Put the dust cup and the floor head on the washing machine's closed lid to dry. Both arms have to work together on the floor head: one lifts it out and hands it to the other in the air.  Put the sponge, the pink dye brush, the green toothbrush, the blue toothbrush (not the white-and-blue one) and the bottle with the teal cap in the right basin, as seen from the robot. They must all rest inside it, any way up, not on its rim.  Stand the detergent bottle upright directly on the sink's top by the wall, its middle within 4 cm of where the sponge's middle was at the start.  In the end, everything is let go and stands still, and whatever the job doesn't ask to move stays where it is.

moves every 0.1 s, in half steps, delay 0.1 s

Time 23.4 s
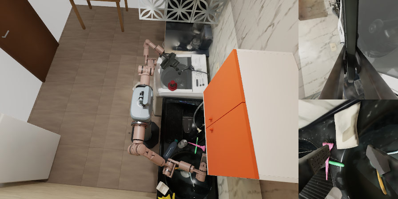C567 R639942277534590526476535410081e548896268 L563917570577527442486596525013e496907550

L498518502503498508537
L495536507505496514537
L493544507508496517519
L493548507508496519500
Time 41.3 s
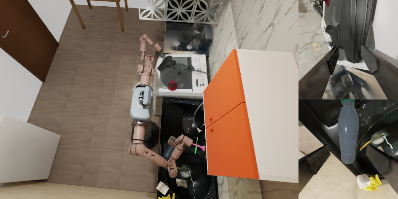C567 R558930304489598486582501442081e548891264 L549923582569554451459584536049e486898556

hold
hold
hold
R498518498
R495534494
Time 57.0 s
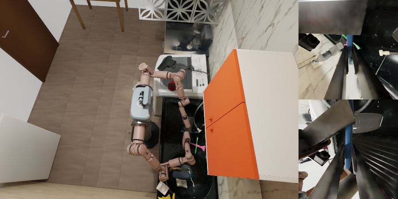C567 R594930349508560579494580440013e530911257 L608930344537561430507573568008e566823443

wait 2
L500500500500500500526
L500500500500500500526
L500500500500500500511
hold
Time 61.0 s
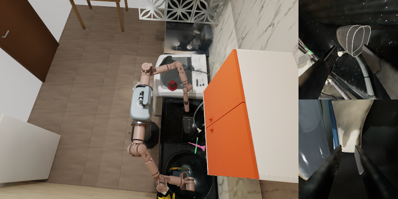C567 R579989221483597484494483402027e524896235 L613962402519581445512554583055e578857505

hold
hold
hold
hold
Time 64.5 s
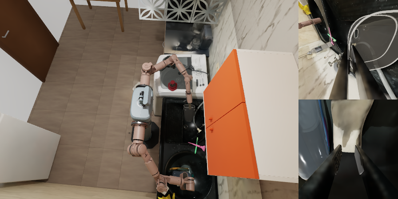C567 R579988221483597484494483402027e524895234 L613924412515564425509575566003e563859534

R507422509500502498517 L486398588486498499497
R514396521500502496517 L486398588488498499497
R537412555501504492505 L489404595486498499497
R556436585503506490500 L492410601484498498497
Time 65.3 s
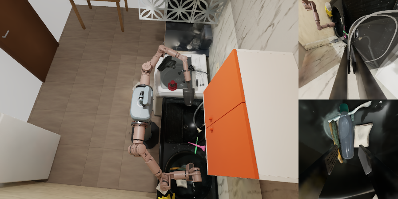C567 R594961246492599487484486402044e534889240 L608891452516547413512587549003e534858560

R567452608505508487500 L507484632480496502497e448496523
R567452608503506488500e551496573 L509496632480496502497e465496515
R565452608503506488500e550492578 L511500634480496502497
R563452609505508487500 L511502632480498500497
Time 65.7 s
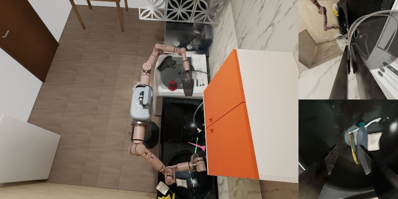C567 R607951268500599490476490403044e544888253 L609888479517534408512592536003e526859564

R565450608503506488500 L509520614482498502497
R565450608503506488500 L509534600484498502497
R565450608505506487500 L505546558492500501497
R565450608503508488500 L504554520
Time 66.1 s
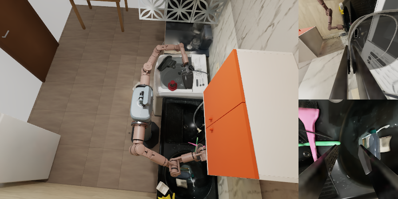C567 R622940292509599492469496405044e555881272 L611894504519523405512596526003e529863562

R564458604503508488500 L500548504
R562466603503506488500 L500544500
R538504561501502494500 L500540498
R518536520 L502538498e513506493
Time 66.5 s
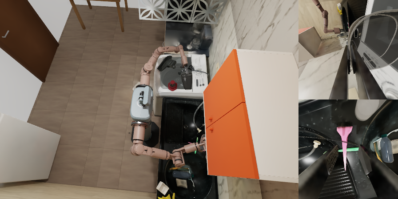C567 R634934309516598493464500407044e560874285 L611903504518523404512596525003e532866560

R504530500 L502520500e510500495
R500510498
hold
hold
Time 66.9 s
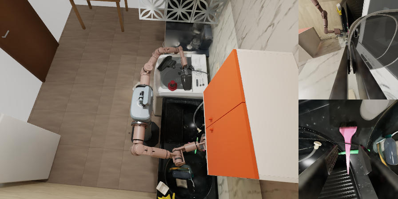C567 R635939310516598494464500407044e560875288 L610907504518523404511596525003e533867559

hold
L500500500498500500537
L500500500498500500537
L500500500500500500517
hold
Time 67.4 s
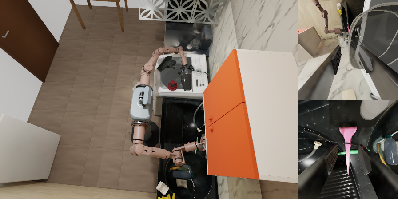C567 R635939310516598494464500407044e560875288 L611906504518522404512596524039e534867559

hold
hold
L498494516
L493490533
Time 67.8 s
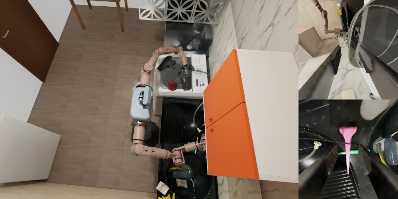C567 R635939310516598494464500407044e560875288 L610906505518522404512596524039e534867559

L489472553500498500500
L486454566
L492430545
L498414522
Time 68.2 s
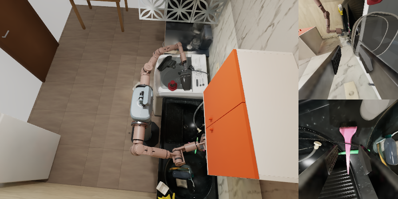C567 R635939310516598494464500407044e560875288 L608897517519523404510596525039e535866559

L499426512
L499446508
L500474504
L500492502
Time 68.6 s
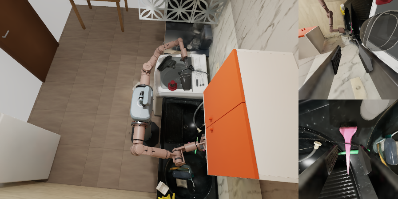C567 R635939310516598494464500407044e560875288 L608886518519522404511596524039e534861560

hold
hold
R502524500
R506546499
R508566499
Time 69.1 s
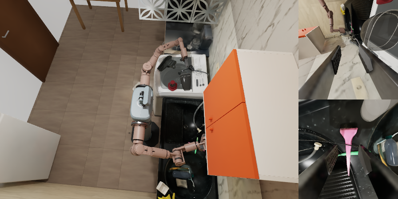C567 R636943310517598494464500407044e559876289 L608885518519522404511596524039e534861560

R510580497
R506564497
R504544500
R502522500500502500460
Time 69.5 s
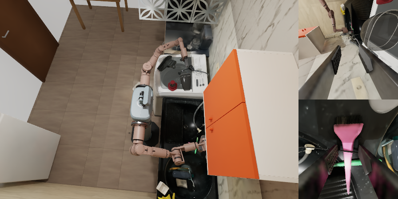C567 R638956309516598493464500407044e558879290 L608885518519522404511596524039e534861560

R500506500500502500460
R500502500500500500476
R500500500500500500476
R500500500500500500476
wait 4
R500476500
R500452500
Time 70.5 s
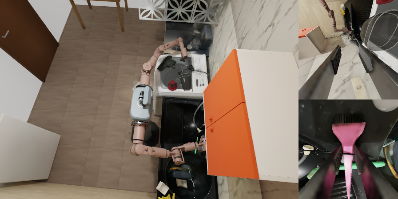C567 R637956309516598493464499407025e558879289 L608885518519522404511596524039e534861560

R479448466500498500490
R455452432498494502490
R436474402494492503490
R427490388494492503490
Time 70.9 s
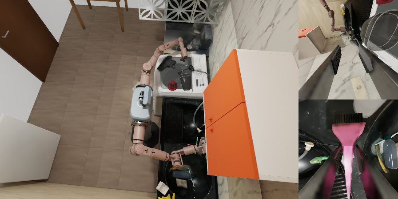C567 R632946301516598493466499406025e556881279 L608885518519522404511596524039e534861560

R423498383494492505490
R425498383494494505490
R431504382494494505490
R434512380494492505490
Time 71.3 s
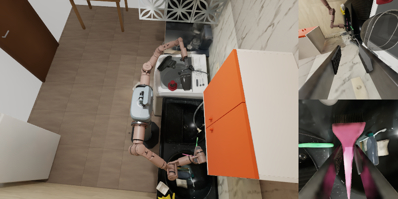C567 R615945275514598490474494404025e545889255 L608885518519522404511596524039e534861560

R442522377494492503490e436520418
R448530374494492503490e432518424
R456544376494494505490
R464550377494494505490
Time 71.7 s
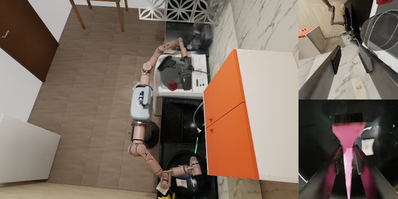C567 R605949253513598487481490402025e534892241 L608885518519522404511596524039e534861560

R473558380494494505490
R481564381494494505490
R483566383494494505490
R485566385496494504490
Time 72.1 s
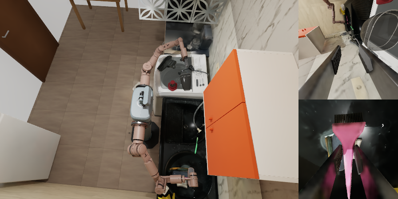C567 R600963226511598484489485402025e523892231 L608885518519522404511596524039e534861560

R487570401496496502490
R488574417496498502490
R491574453
R496568482
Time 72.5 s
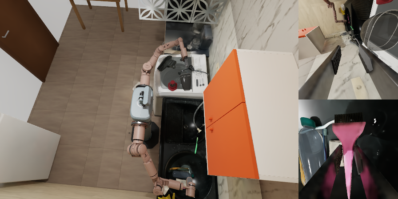C567 R598978208509598481491482402025e521894230 L608885518519522404511596524039e534861560

R500560498
R498554502
R498530502500498500516
R498508502500498500516
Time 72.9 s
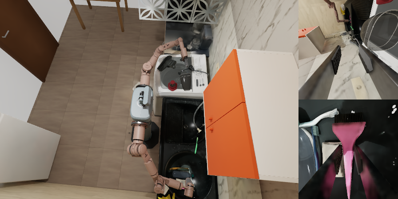C567 R598989208509598482492483402032e522897233 L608885518519522404511596524039e534861560

R500500500500500500508
hold
hold
hold
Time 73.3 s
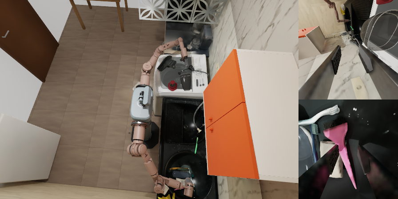C567 R598989208509598482492483402040e521897233 L608885518519522404511596524039e534861560

hold
hold
hold
hold
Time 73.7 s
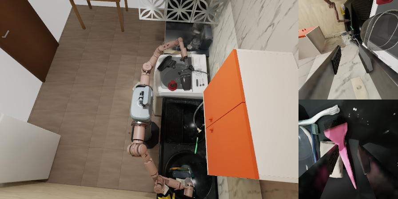C567 R598989208509598482492483402040e521897233 L608885518519522404511596524039e534861560

R500478500
R500454500
R505420512500496500500
R508398523500490502500
R520412560500474504500
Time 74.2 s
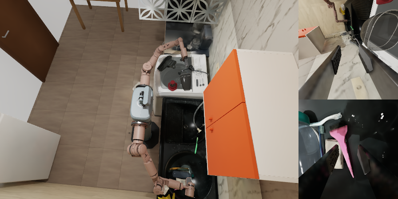C567 R598977210509598482495483402040e521894231 L608885518519522404511596524039e534861560

R531434595502462504500
R537446613504456504500
R537450615503456506500
R539452617503456506500
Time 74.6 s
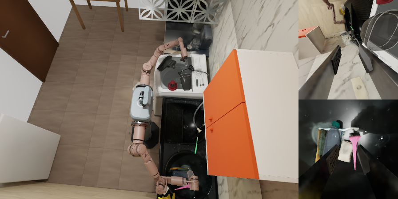C567 R603963229509599486522485404040e527890233 L608885518519522404511596524039e534861560

R539452619505454506500
R537452619505456506500
R537452619503456506500
R540450621503456506500
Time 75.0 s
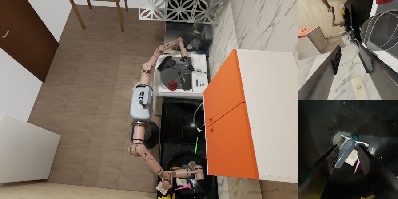C567 R612952257508599492558489419040e540885245 L608885518519522404511596524039e534861560

R538450621505456506500e560474577
R538450621505456506500e558470583
R538452621503456506500
R538450621502456504500
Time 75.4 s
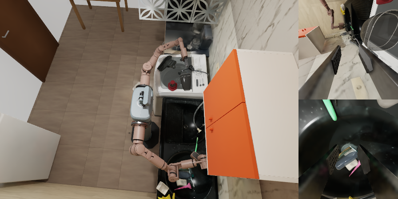C567 R618944278505600496579494439040e551880259 L608885518519522404511596524039e534861560

R536450621505456506500
R533458617503458506500
R533464613502460504500
R521502568502476502500
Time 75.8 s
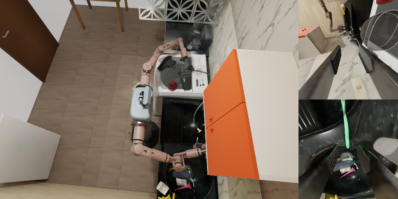C567 R625936302501600499595499469040e560868277 L608885518519522404511596524039e534861560

R506536526
R498530504
R498510500
hold
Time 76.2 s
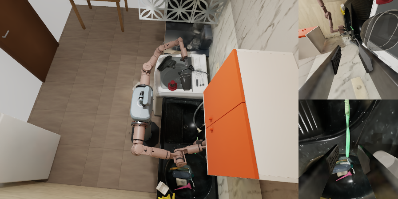C567 R627939308500600500597500475040e561866285 L608885518519522404511596524039e534861560

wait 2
R500524502
R500548502500502500500
R496568502
R496578500500502502500
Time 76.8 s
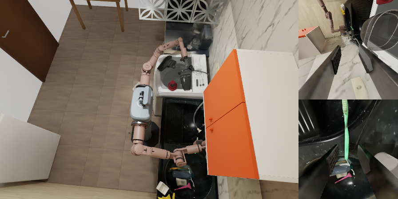C567 R628945308502600500597499474040e561868286 L608885518519522404511596524039e534861560

R496566500
R496546502
R498522502500500500460
R498506502500500500460
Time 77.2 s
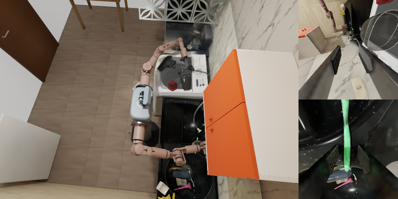C567 R627957308501600500596499473014e560873287 L608885518519522404511596524039e534861560

R500502500500500500486
R500500500500500500488
R500500500500500500488
R500500500500500500488
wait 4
R500476500
R500452500
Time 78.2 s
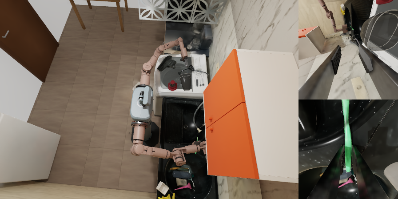C567 R627956308500600500596500474013e560873285 L608885518519522404511596524039e534861560

R484448459496518500490
R466452421494534501490
R453470388492542501490
R446488375490548501490
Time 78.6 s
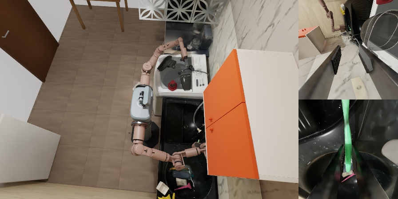C567 R623946298500600497590498457013e558874276 L608885518519522404511596524039e534861560

R443500371490550501490
R444504373490550501490
R444514375490548503490
R444524375490548503490
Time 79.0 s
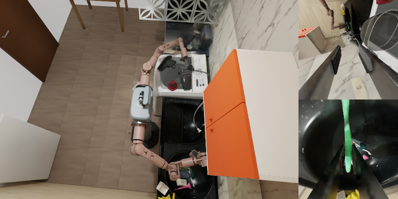C567 R610946269497599490564494424013e548881256 L608885518519522404511596524039e534861560

R444538379492550501490
R447548383492548501490e449538447
R447562387492544503490e452538458
R448570392492544503490
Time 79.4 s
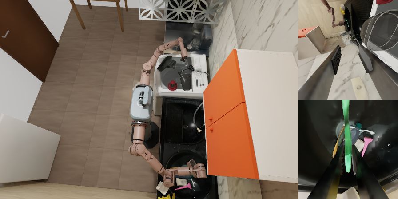C567 R599956245492599486534490406013e539887244 L608885518519522404511596524039e534861560

R448572394492544503490
R448572394492544501490
R453574406492538501490
R460578419492534503490
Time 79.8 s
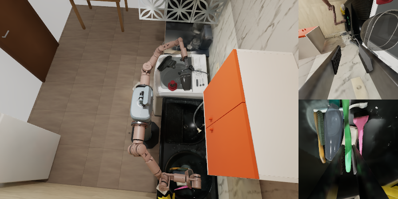C567 R589971223487598484503484401013e531892238 L608885518519522404511596524039e534861560

R476576454496520502490
R491570485500506500490
R498562498
R498554500
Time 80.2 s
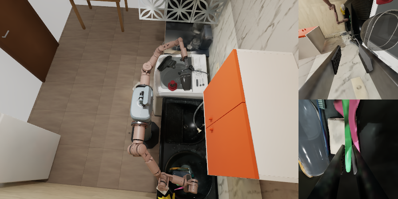C567 R586984217485598484493483402013e530895239 L608885518519522404511596524039e534861560

R498528502
R498508504
hold
hold
